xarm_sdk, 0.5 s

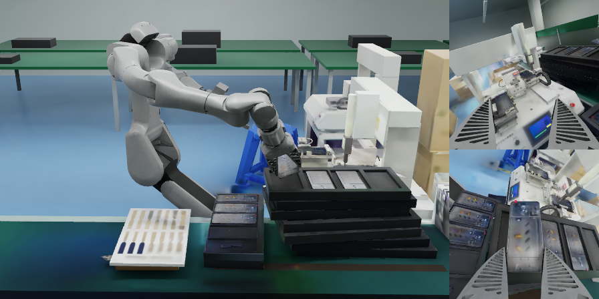R 630 -225 299, 13 60 -79, 87 31 38, 71. L 367 255 307, 94 -1 -35, -11 -96 -27, 119. Camera 948 -1736 922, -32 88 -34, 94 34 0
right.set_servo_cartesian([630.5, -225.4, 299.0, 154.0, -29.0, 122.9])
right.set_gripper_position(505)
left.set_servo_cartesian([366.7, 255.4, 306.8, -142.4, -64.0, -41.1])
left.set_gripper_position(843)

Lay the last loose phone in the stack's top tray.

right.set_servo_cartesian([628.5, -225.9, 296.2, 154.5, -29.1, 122.8])
right.set_gripper_position(422)
